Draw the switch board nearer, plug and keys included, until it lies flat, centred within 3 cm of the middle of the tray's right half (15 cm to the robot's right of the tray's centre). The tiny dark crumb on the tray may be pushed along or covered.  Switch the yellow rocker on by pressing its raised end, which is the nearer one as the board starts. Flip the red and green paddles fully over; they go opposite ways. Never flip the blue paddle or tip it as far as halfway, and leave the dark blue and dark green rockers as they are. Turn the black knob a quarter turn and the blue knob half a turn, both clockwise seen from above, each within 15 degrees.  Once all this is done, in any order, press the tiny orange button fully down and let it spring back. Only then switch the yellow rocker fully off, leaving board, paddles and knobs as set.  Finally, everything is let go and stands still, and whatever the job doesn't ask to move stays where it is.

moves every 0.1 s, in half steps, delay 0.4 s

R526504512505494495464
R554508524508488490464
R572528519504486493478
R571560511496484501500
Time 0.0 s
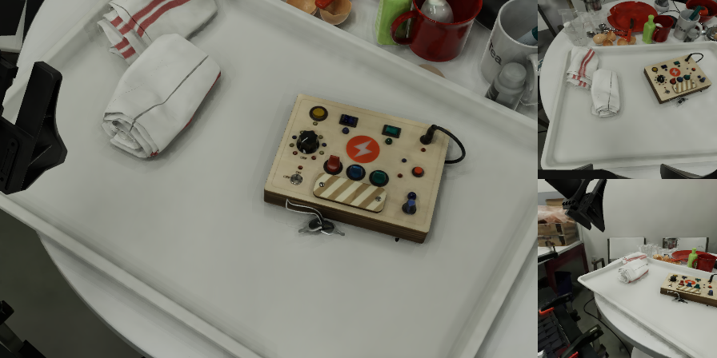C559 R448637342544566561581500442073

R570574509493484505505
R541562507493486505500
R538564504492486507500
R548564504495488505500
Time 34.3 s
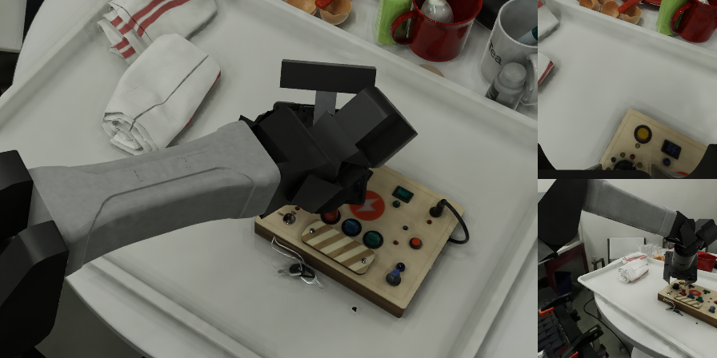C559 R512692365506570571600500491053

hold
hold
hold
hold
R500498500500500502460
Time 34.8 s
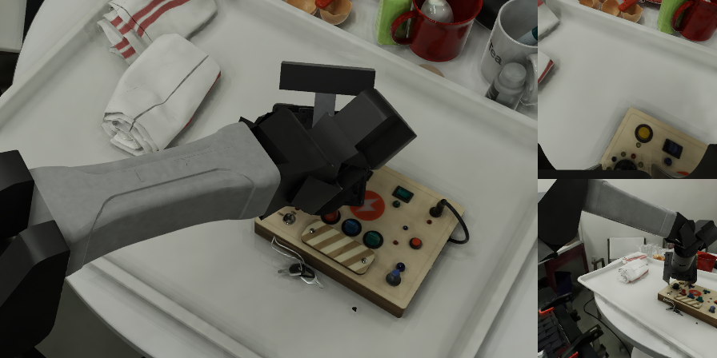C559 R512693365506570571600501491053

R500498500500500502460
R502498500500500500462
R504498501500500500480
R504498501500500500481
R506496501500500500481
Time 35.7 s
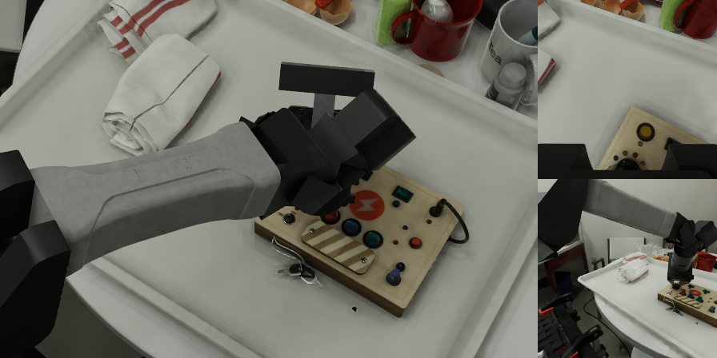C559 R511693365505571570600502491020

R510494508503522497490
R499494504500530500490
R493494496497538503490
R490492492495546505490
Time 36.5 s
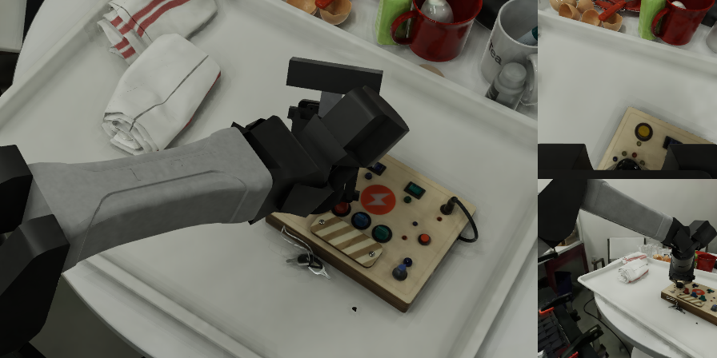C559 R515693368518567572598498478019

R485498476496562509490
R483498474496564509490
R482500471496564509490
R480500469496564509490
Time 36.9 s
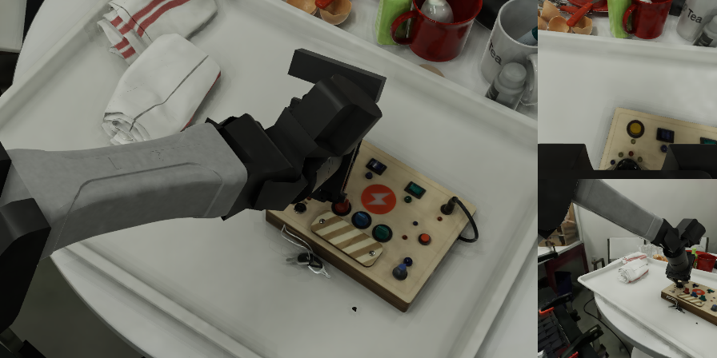C559 R516693368534567566590499456019

R480500469498564510490
R482502468498564510490
R482502468498564510490
R480504467498564510490
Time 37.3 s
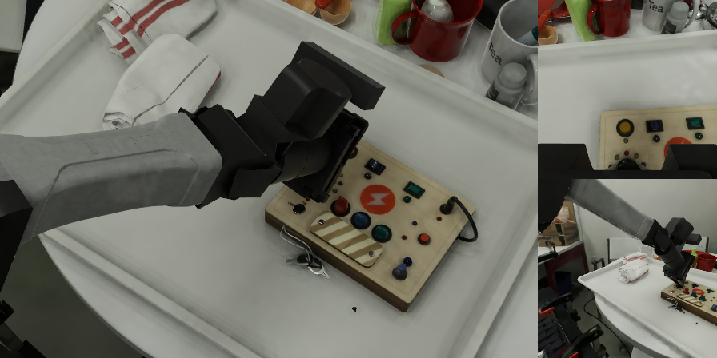C559 R516693367550568554575498433019

R482502468498564508490
R486504468501564506490
R488504471499562504490
R493504474500562502490
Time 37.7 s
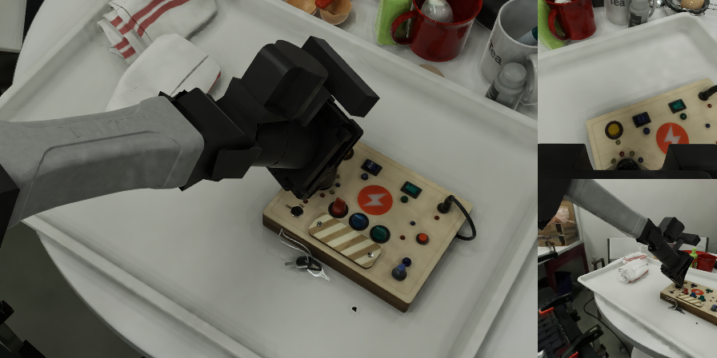C559 R515693366561569538554498416019

R499506477500562500490
R500506480500562498490
R499506484501558496490
R503504488499552494490
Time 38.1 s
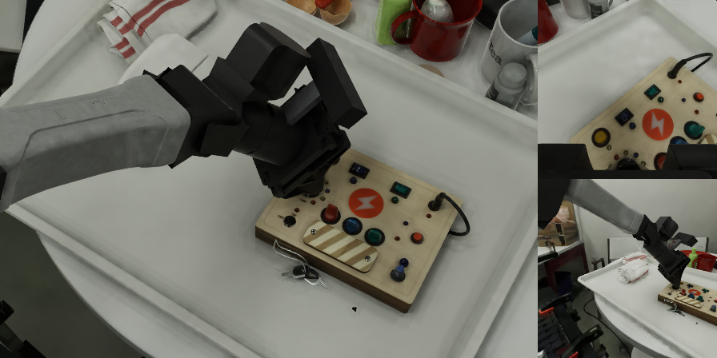C559 R512693363567572518529497404019

R506502493501538494490
R508502500501526494490
R511500504504516493490
R511498506504512493490
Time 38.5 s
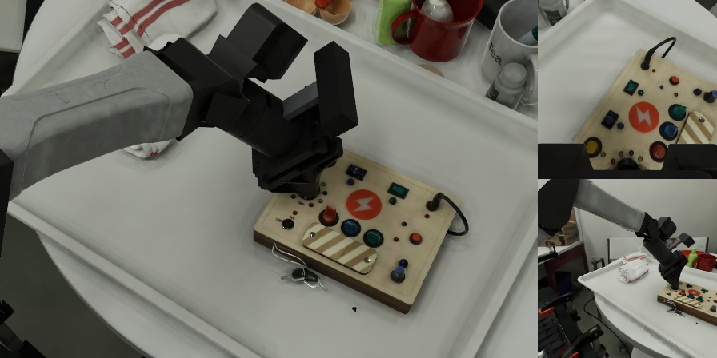C559 R511693362568573497499496400019

R507498504503510495490
R506498501503508497490
R504498501503506497490
R504498501503506497490
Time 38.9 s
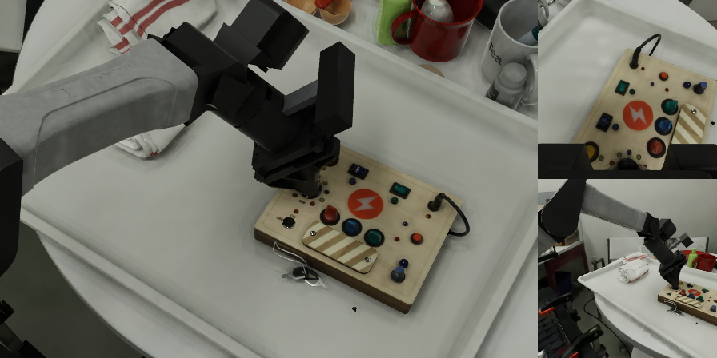C559 R512693362569572491491496400019

R504498501503506497490
R504498501502506498490
hold
hold
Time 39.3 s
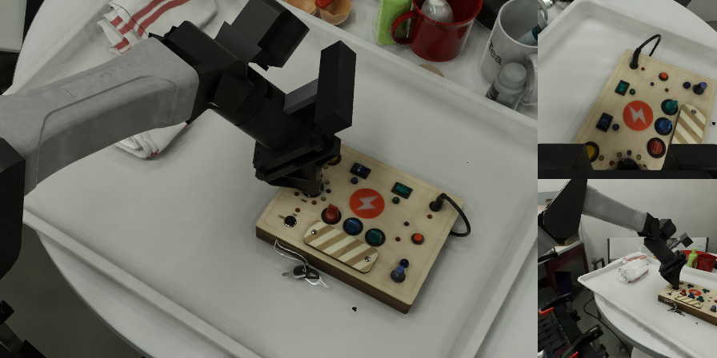C559 R512693363569571490490496401019

hold
hold
R500498500502500500524
R500500500502500500524
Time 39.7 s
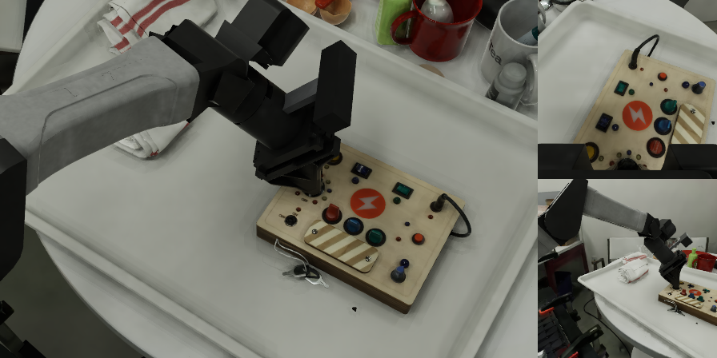C559 R513693363570571489488497401019

R500498500502500500522
hold
hold
hold
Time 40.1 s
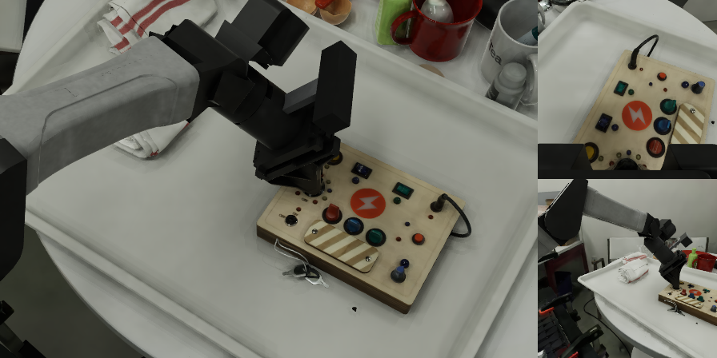C559 R513693363570571489487497401030

hold
hold
R502472502497488497500
R505444505493478492500
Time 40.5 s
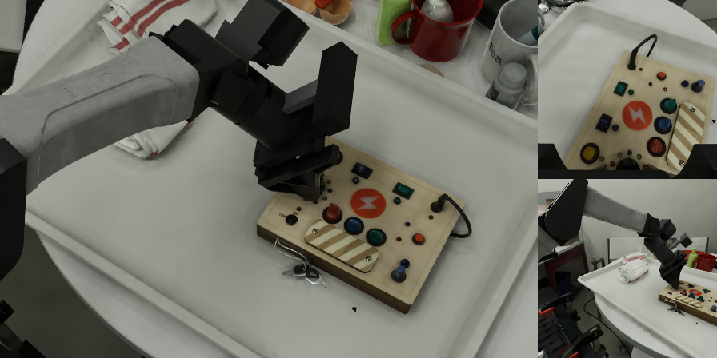C559 R513693363570570489486498401042

R507414508494472490500
R505382507497470487500
R509376516505472485500
R510386521508474483500
R506424522507466487500
R500462520502456490500
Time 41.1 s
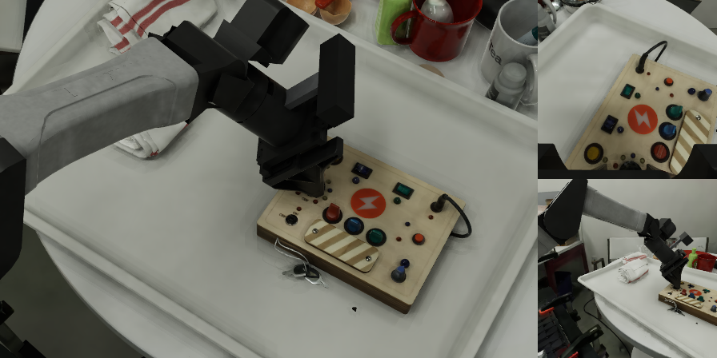C559 R514692364572569493495495400042

R492490517495448497500
R492496510492446498500
R497490505495448497500
R499480506497448495500
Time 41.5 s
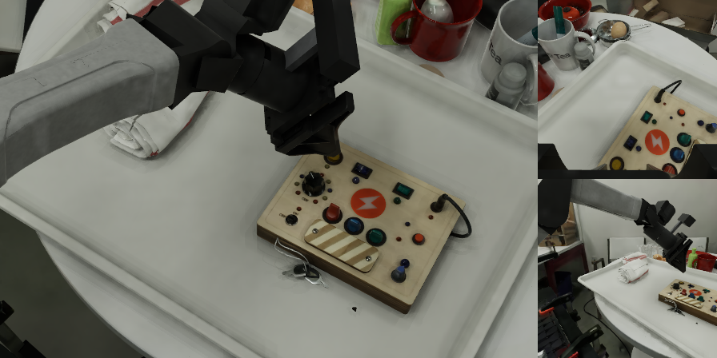C559 R517679370578561508509502400042

R498478502498458498500
R496480499498468498500
R494480499500476498500
R496474499500484498500
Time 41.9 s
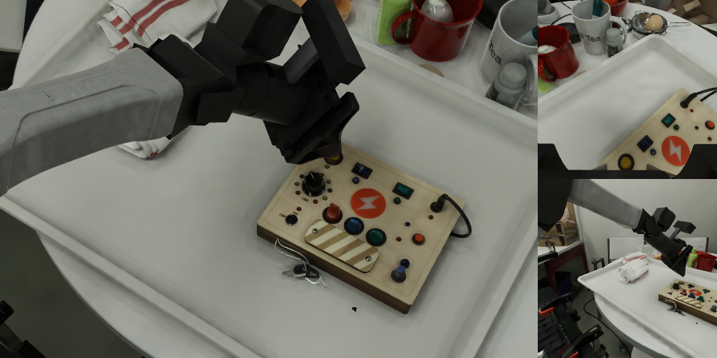C559 R517685373573562528537499407042

R497474495502490498500
R500478492502496498500
R501484488500498500500
R503486486
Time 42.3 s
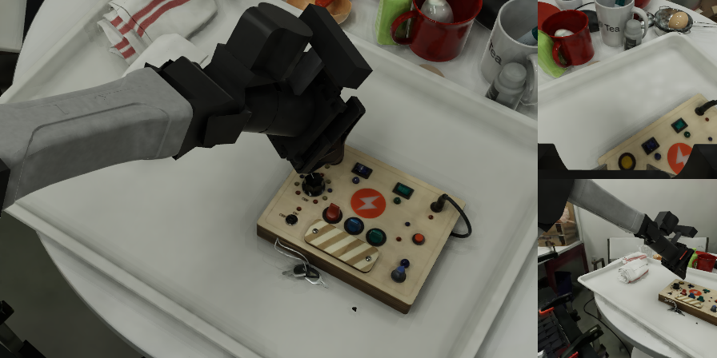C559 R516688373568563536548499412042

R503490484
R503490486498500500500
R501490486
R501488488
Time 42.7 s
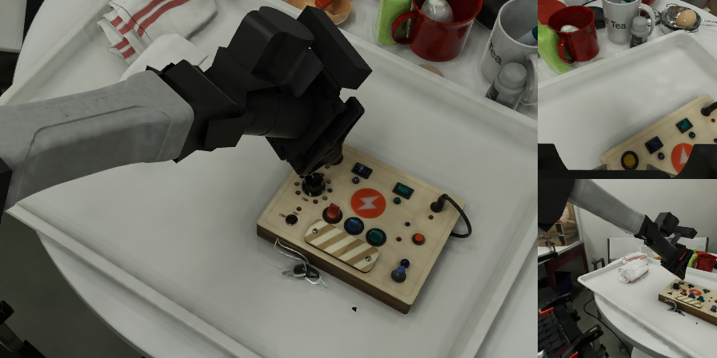C559 R516689374567564538550499413042

R500488490
R501488488
R501488488
R502486490
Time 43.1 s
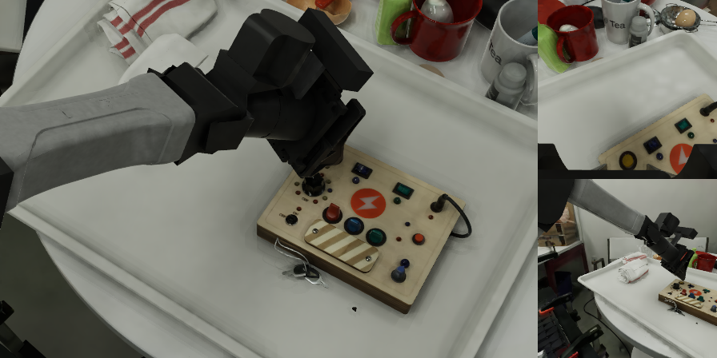C559 R516689373567564538550499414042

R502486492
R499484496
R498484500
R500482502
R501484504
R502492502
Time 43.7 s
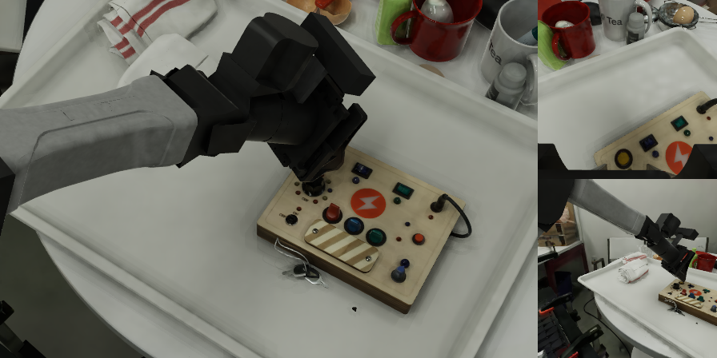C559 R516690371566565537550498413042

hold
hold
hold
R502506502500500502460
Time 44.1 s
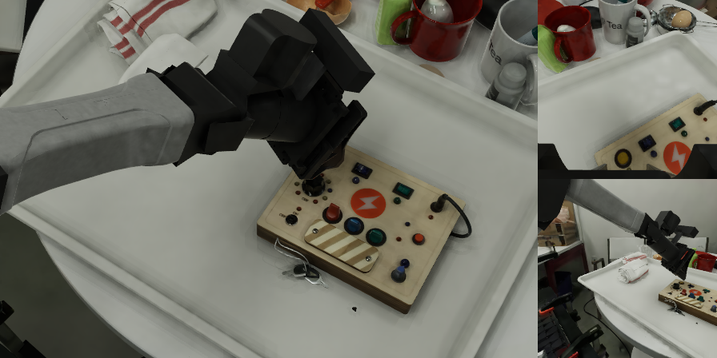C559 R516688372567564537550498413042

R502512502499502504460
R507516506499502504473
R512516511502502502495
R517520514
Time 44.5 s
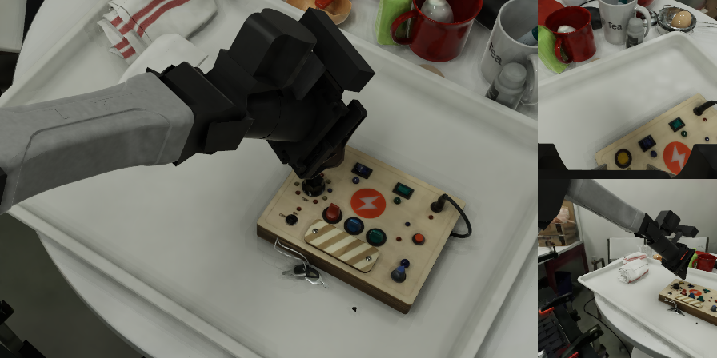C559 R516688371567564537550498413035

R518532512
R516546510
R513552507497502505500
R507556504494502507500
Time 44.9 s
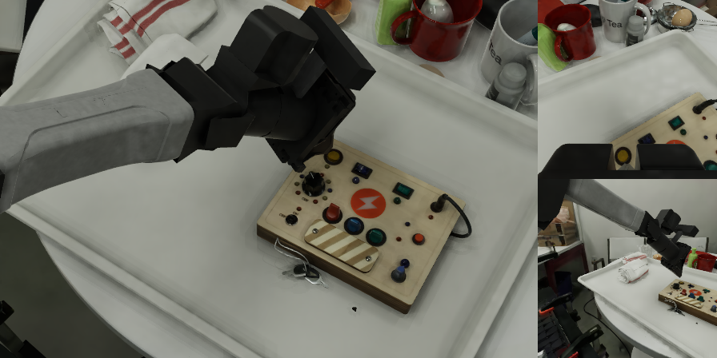C559 R516686372566565537550498414000

R506554501496502507500
R506550501497502505500
R506546501497502505500
R508546502497502505500
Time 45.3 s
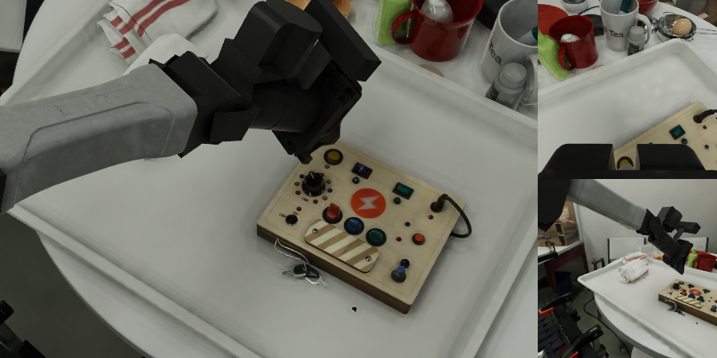C559 R518685373567564538550499414000

R504544501497502505500
R500532498
R500514498
hold
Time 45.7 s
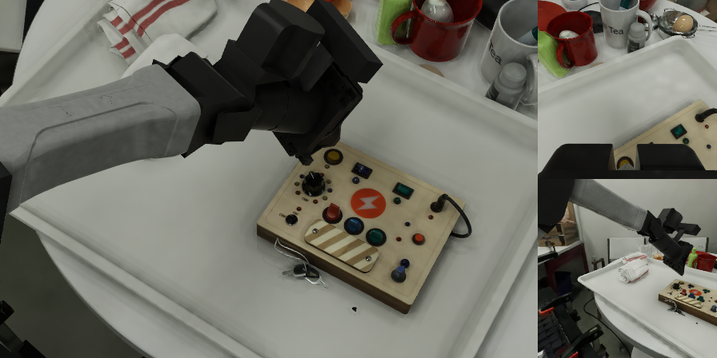C559 R518687373566565538550499414000

R502492502
R502494502
R502494502
hold
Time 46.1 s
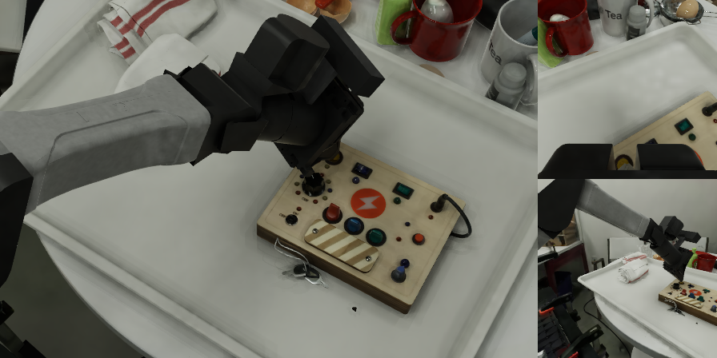C559 R518693373565567536550498413000

hold
hold
hold
R498504500
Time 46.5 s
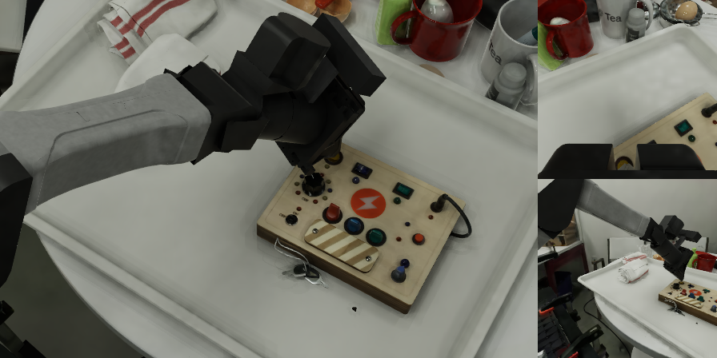C559 R518692373565566536550499413000

R500510500
R498516498500502502500
R497522497
R497522497
R497526497
R495532495497500505500
R493532494495500505500
R495530495
R497520497
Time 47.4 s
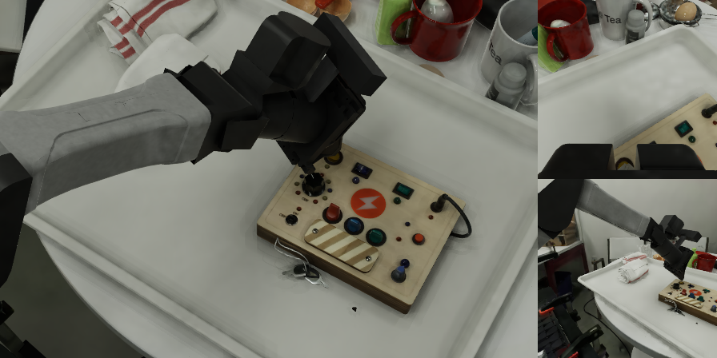C559 R519691373566566537549500413000

R496512499
R498512500
R498512500
R498512500
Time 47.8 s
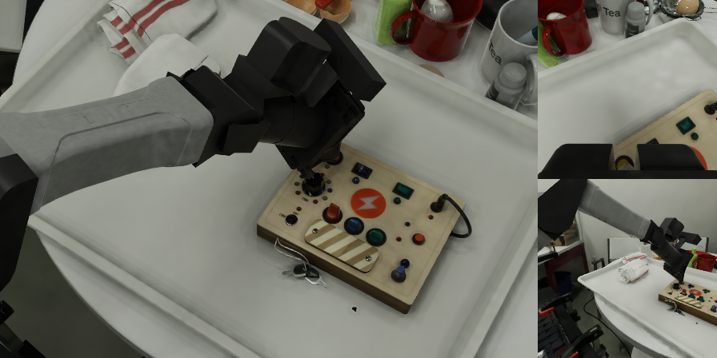C559 R518694373565567536549499413000

R497512497
R497512497
R497512497
R497512497
R497512497
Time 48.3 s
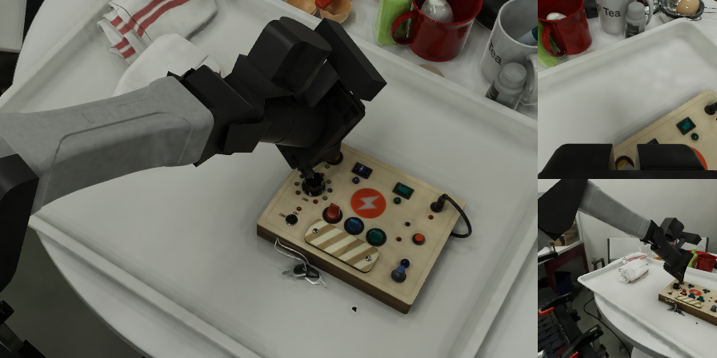C559 R518694373565567536549499413000

R497512497
R497512497
R497512497
R497512497
R491520494
R488528491499502504500
R486530487497502505500
R479534483494502509500
R477536483494502509500
R474540480494502511500
R472544478493502513500
R469550475491502512500
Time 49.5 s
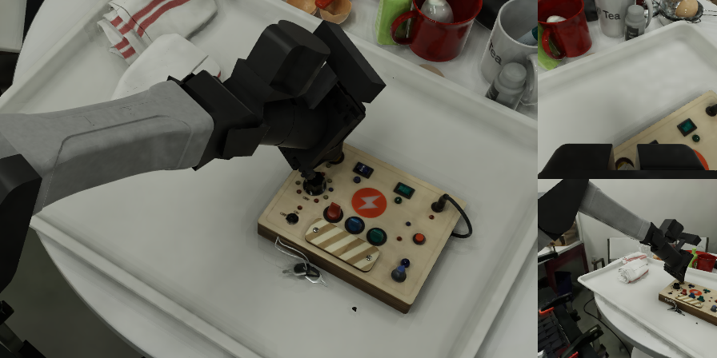C559 R519694374566566537549499413000

R469550475491502514500
R469550475491502514500
R469550475489502514500
R469550475489502514500
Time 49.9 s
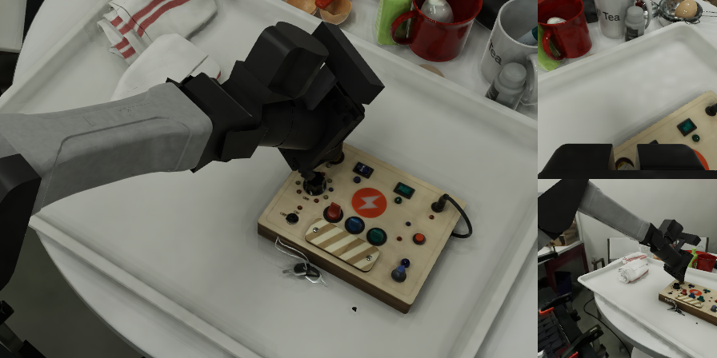C559 R519694374567565537549500413000

R469550475488502516500
R471550475488502516500
R471550475489500514500
R471548475489500514500
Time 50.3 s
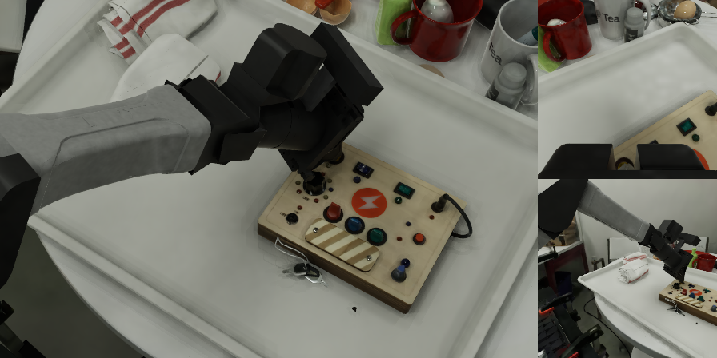C559 R519694374567564537548500412000

R469550475488500516500
R474524480489498512500
R479498483490496508500
R489456494494492501500
R497416503499490494500
R507386508502482490500
R516360512506474489500
R521360515509478486500
R532354503514472484500
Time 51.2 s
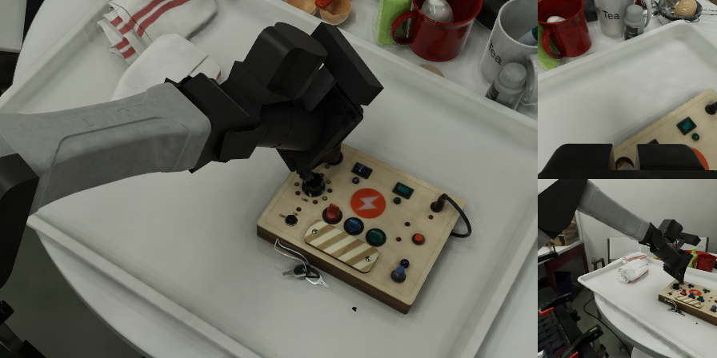C559 R518694373565567536549499413000

R528362485510466492500
R514378464504460499500
R513380458505458497500
R507390475508466493500
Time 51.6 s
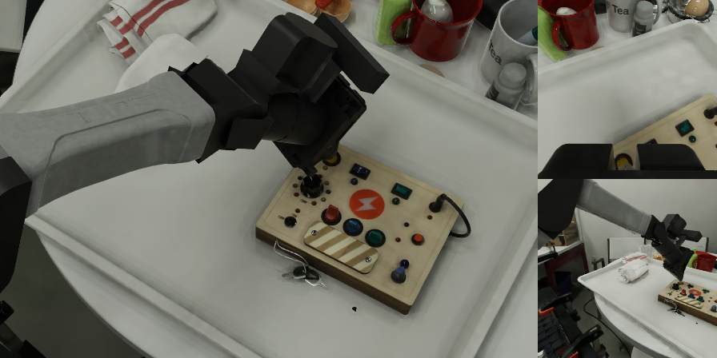C559 R518691372560570539556498417000

R503388484508466490500
R504384489509468488500
R503384486506470489500
R511382494510478484500
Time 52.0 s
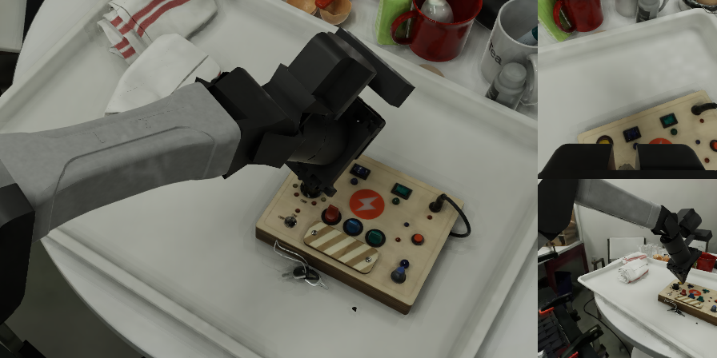C559 R517691361544579543568502427000

R525388497510482480500
R524400495510484482500
R521404496508486481500
R521412496508488483500
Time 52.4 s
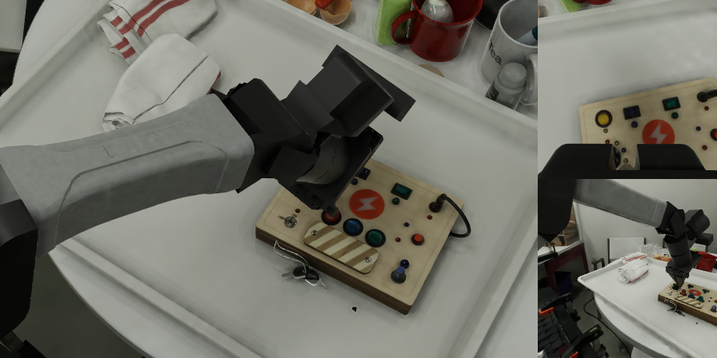C559 R515690358534582546576504435000

R520420500508492483500
R523424507510494484500
R525432509510496484500
R525432509509496486500
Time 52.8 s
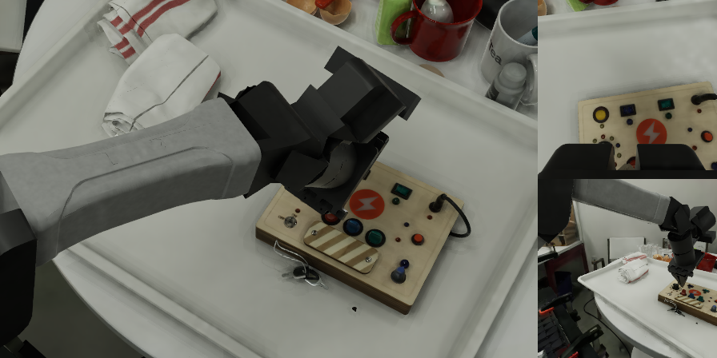C559 R515689356532583547579504439000

R523434509509496486500
R521438509509496486500
R516448503506496489500
R516448503506496489500
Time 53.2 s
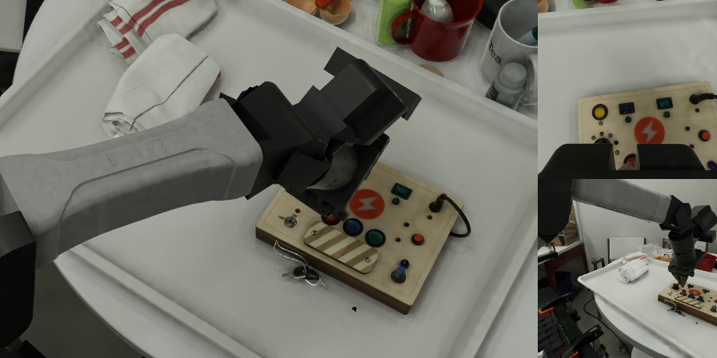C559 R516688355532583547580503440000

R516448503506498489500
R514452503506498489500
R509458504506498491500
R505460503506498493500
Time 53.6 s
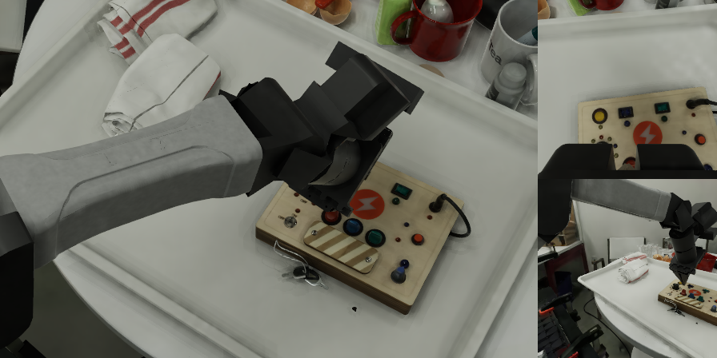C559 R517687356533581548581502441000

R505460505506500493500
R505462505506500493500
R505466503503500495500
R503480503
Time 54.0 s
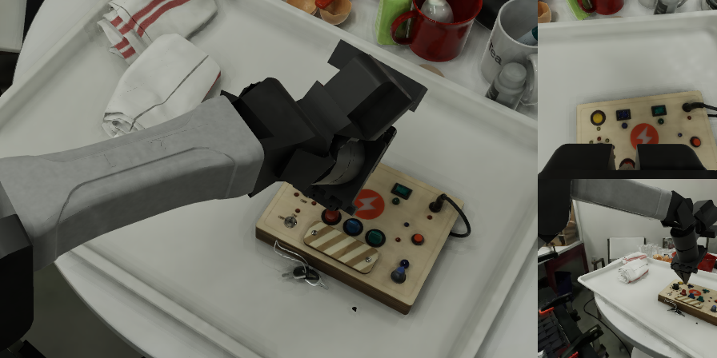C559 R518686356533581549581502442000

hold
R495510497
R495514497
R497512497
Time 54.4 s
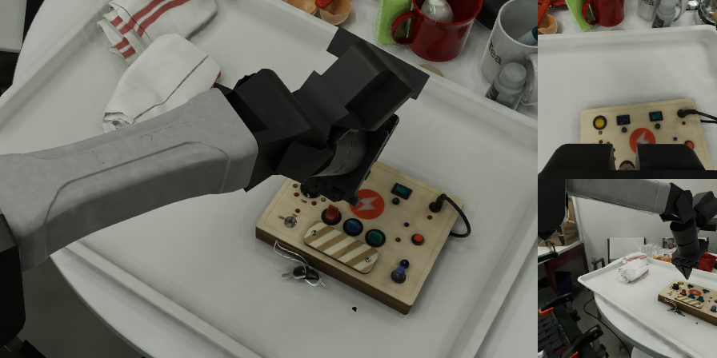C559 R519680357536578551581500442000

R496512499
R498510500
R498510500
R498510500
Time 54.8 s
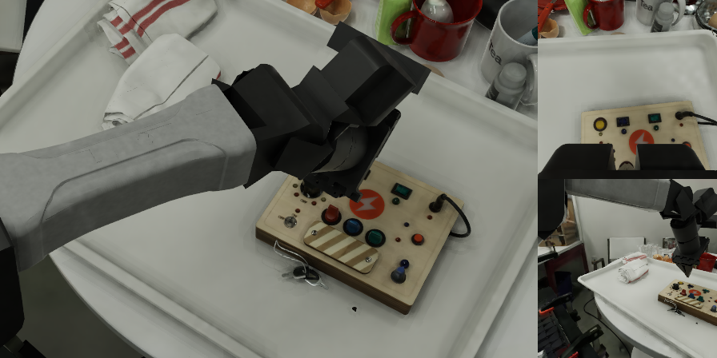C559 R519679357536578551581500442000

R500510500
R500510500
R498508500
R498508500
R498510500
R498508500500500500526
R498508500500500500526
R498510500500500502520
R495510497
R497508497
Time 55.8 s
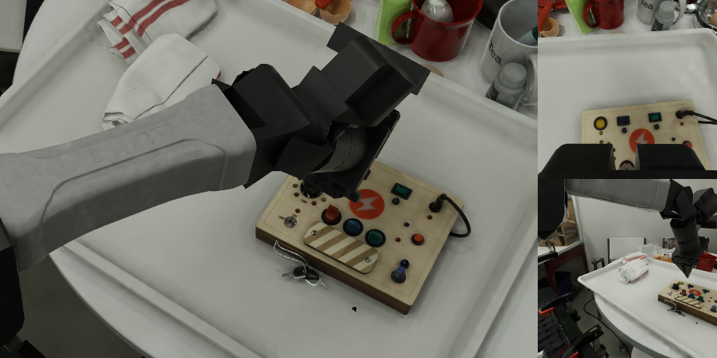C559 R519679357536578551581500442003

R497508497
R497508497
R497508497
R497516497498498502500
